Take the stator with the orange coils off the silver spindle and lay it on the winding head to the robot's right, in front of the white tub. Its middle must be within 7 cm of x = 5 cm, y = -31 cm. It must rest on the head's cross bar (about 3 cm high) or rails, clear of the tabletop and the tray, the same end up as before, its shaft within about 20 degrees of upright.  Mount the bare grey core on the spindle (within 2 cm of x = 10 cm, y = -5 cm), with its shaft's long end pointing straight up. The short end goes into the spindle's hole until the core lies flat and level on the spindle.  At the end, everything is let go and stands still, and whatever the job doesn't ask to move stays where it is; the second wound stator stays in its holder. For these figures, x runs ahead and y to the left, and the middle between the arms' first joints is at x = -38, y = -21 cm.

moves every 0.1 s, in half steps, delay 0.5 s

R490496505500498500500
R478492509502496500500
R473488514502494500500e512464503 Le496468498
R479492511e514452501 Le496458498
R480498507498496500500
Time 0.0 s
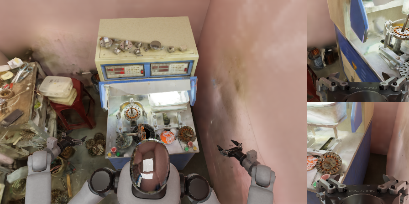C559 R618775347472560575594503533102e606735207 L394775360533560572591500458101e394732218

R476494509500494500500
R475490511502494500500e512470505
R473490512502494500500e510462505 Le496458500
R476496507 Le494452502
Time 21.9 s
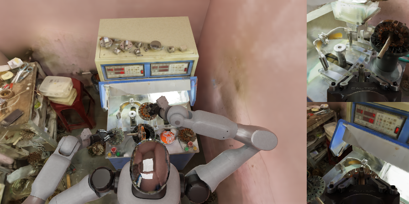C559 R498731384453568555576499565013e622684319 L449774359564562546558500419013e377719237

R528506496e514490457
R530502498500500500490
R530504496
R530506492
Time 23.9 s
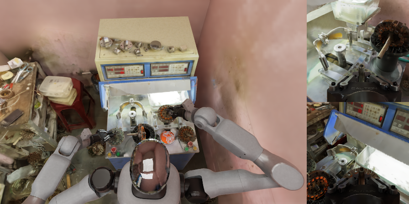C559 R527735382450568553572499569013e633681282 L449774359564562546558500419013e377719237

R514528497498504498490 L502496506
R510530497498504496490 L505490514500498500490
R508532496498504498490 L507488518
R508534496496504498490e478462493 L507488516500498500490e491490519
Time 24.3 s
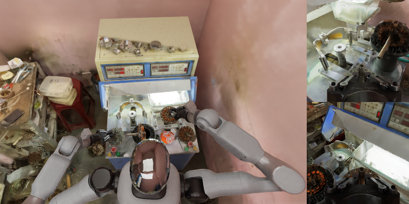C559 R531739382451569553572498569013e633681279 L449774359564562546558500419013e377719237

R508534496e469448492 L507488514e491486517
R506532498498504498490 L507488516500498502490
R506534500498506498490 L509486518498496502490
R502538496e476466509 L511484519
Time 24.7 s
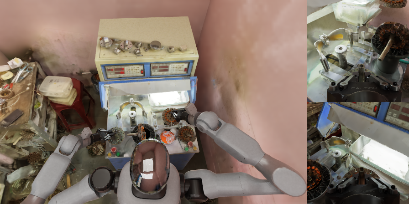C559 R534743382454570555574496567013e631678276 L450772361564562546559500419013e376719239

R502540494496504498490e473462510 L511482521502498500490
R506536496498504498490 L507484522
R504536498498504498490 L507484522500496500490e490490527
R502538496496504498490e485482521 L511486523e488488531
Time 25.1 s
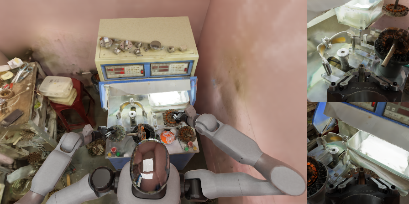C559 R535748382457571556576494565013e627672275 L451770364562562548561500420013e374719243

R502538496496504498490e483480521 L509488524
R504538496496504498490 L509488524500498502490
R504538498496504498490 L507486524500496502490
R502536496498504498490 L509486524
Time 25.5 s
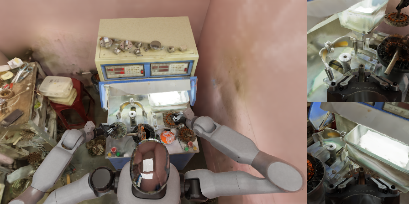C559 R535754382459571557576493564013e624667277 L453767368562562549562500421013e372720247

R502536496498504498490 L511490525502498500490
R502536496498504498490 L510490529
R502538496 L510490527
R502536496496504498490 L509490525
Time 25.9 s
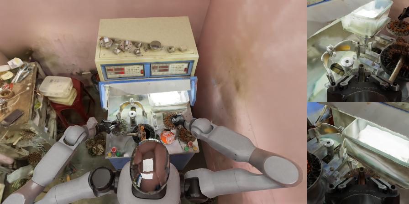C559 R536760382462572557578492562013e622665282 L456764373560562550564500423013e370719254

R504536498496504498490 L510492527
R504534502498504498490e500508532 L512494527
R504534504498504498490 L512494529
R502536504498504498490 L512494529
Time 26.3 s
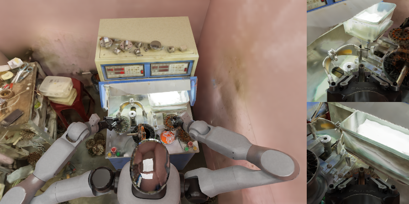C559 R536766383465573559579490560013e621664287 L459762377560562551565500424013e368720261

R502532506 L512494527
R507530510498504498490 L512494527
R507528516498506500490 L512496529
R507526518 L512496529
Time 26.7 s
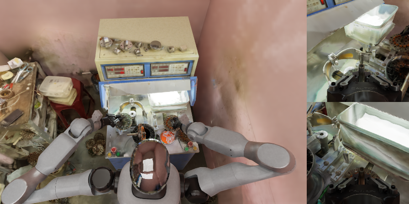C559 R537772383467574559580489559013e620665292 L462761382560562551565500424013e366720269

R507526518498504500490 L512496529
R507526518 L512496527
R507524520498504500490 L512500527
R507520522498506500490 L512500527
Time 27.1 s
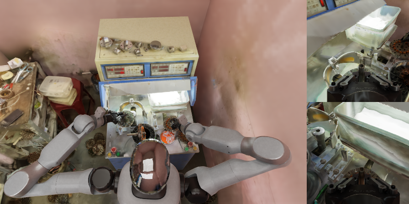C559 R537777385469574560581488557013e619665299 L465760387560562550565500424013e365721277

R507520524 L512500529
R507520522 L512500529
R507518520500504500490 L512500527
R503518514 L509506524
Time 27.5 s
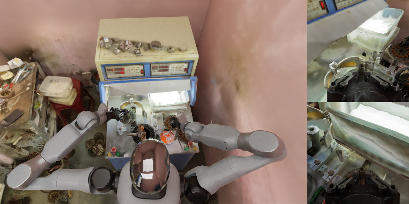C559 R538781389470574560582488556013e618666304 L468760391560562551565500424013e365721283

R502518508e503514518 L505510520
R504520506e503514514 L505510520
R506518506 L505510520
R504514504 L503508516
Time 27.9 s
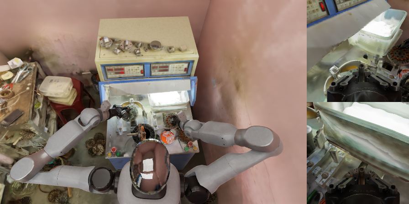C559 R539784394472574561584488554013e616668309 L471760397560562551565500424013e366721291

R502512500 L501508512
R502512500 L499510510
R502514500 L498512508
R502514500 L499510510
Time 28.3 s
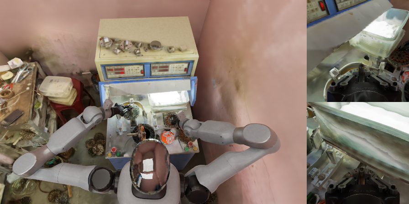C559 R539786396472574562584488553013e616670312 L473762399560562551565500424013e366721295

R502512498 L501510510
R504510498 L498508508e500488506
R504510500 L498508508e500488504
R504510498 L498504506
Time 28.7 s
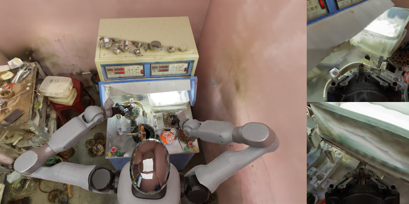C559 R539788397472574562584488553013e616670314 L474764401560562551565500424013e366721297

R504512498 L500504506
R502512496 L500502508
R504514496 L498506508
R504512496 L498510508
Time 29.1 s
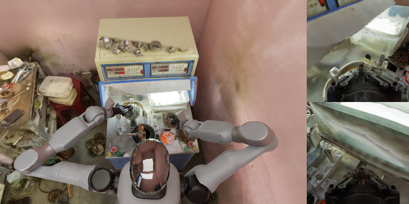C559 R539789398472574562584488553013e615671315 L474766402560562551565500424013e367720298

R504514496 L498510506
R504514498 L500508506
R504514498 L498508506
R504512498 L498506506
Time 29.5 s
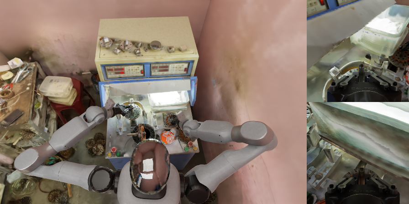C559 R539790398472574562584488553013e615672316 L474767402560562551565500424013e367720299

R504510496 L498504506
R504508496 L498500506
R504506496 L498500504
R504506496 L498500504
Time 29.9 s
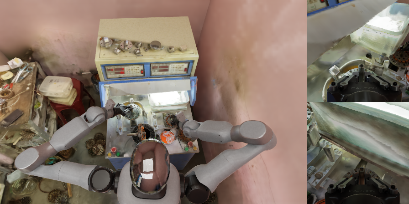C559 R539792398472574562584488553013e615672317 L474769403560562551565500424013e367720299

R504508496
R502506496
R502504498
hold
hold
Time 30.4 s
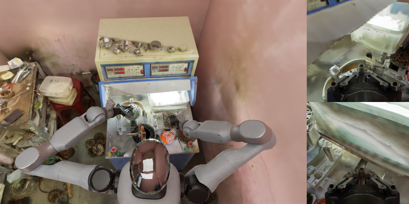C559 R539792398472573562584488553013e615672317 L474770403560562551565500424013e367720300

hold
hold
L500502500
L500506500
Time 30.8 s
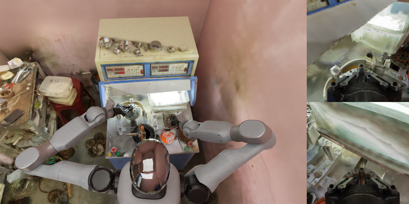C559 R540793397472574561584488553013e615672317 L474770404560562551565500424013e367720300

L500510500
L500512498
L500512498
L500510500
L500510500
L500508500
L498508500
L498510500
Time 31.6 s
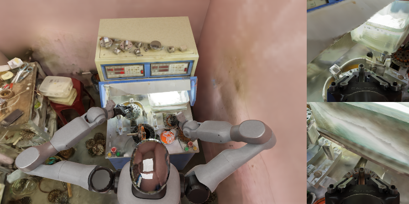C559 R540793397472574561584488552013e615672317 L474771404560562551565500424013e367720300

L498512500
L500510500
L500506500
hold
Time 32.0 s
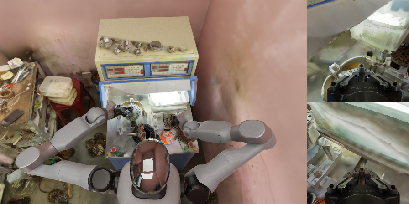C559 R540793397472574561584488553013e615672317 L474773404560562551565500424013e367720300

Le500490502
Le500490502
hold
hold
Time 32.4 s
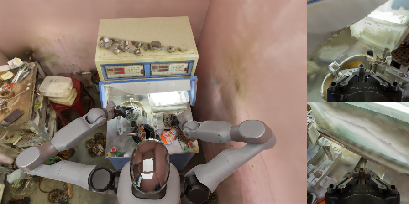C559 R540793397472574561584488553013e615672317 L474775404560562551565500424013e367721300

hold
hold
R500500500500502500528 L500502498498498500528
R500500500500502500528 L500502498498498500528
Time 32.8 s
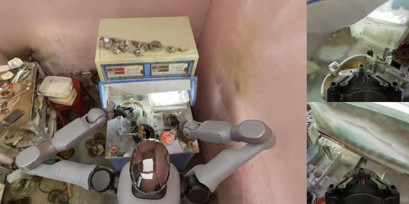C559 R540793397472574561584488553013e615672317 L474775404560562551565500424013e367720300

R502504496498500498523 L500504496498500502523
R504508492498500498507 L498508496498500502507
R502506494 L500506498
R502504496 L500504498
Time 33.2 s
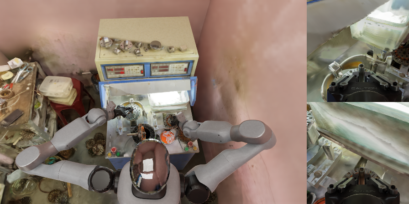C559 R540793398472574562584488552015e615672317 L474775404560562551565500424015e367719300

R500504496
R500504498
R503494490 L492494494
R507482484 L485486487
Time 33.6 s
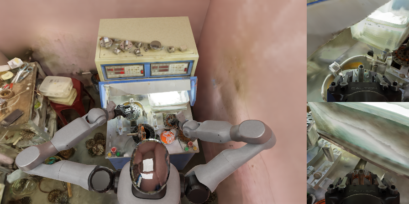C559 R540792398473573562584488552040e615672317 L474774404559562551565501424039e367719300

R505482488 L485484491
R503482488 L487484491
R507480484 L483482487
R507476482 L481478487
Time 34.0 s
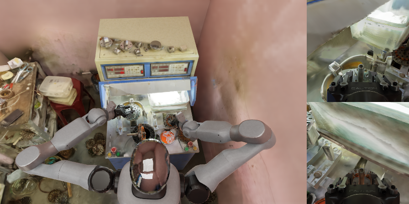C559 R540793397473574562584488552040e615672317 L474775404559562551565500424039e367719300

R505478482 L483480489
R505478482 L483480487
R505478482 L483480487
R507476484 L483478487
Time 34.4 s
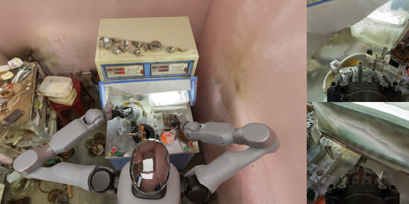C559 R541789394473574562585487552040e617671312 L471772401559562551565500424039e366720296

R505478486 L483482489
R505480486 L483482489
R505480484e518508463 L483482487
R501486490e515508475 L490486495
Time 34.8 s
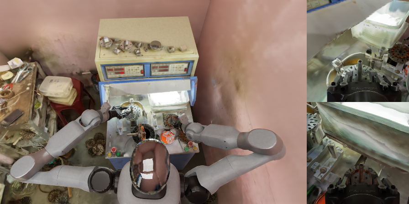C559 R543785391473574562585487552040e619669305 L468769398559562551565500424039e365721290

R498492498 L496494500
hold
hold
hold
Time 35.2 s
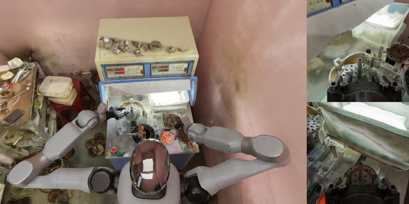C559 R544782388473574562585487552040e621668299 L465766395559562551565500424039e365721285

hold
hold
hold
hold
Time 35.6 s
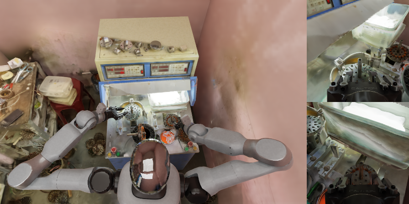C559 R545780387473574562585488552040e623669296 L464764395559562551565500424039e365722284

hold
hold
hold
hold
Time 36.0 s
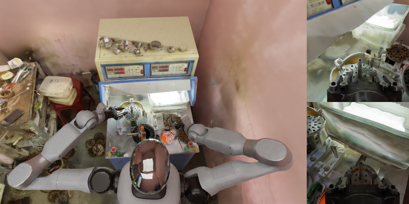C559 R544780387473574562585488552040e623669296 L464764395559562551565500424039e365722284

hold
hold
hold
hold
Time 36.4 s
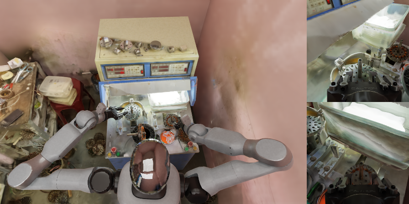C559 R544780387473574562585488552040e623669296 L464764395559562551565500424039e365722283

done
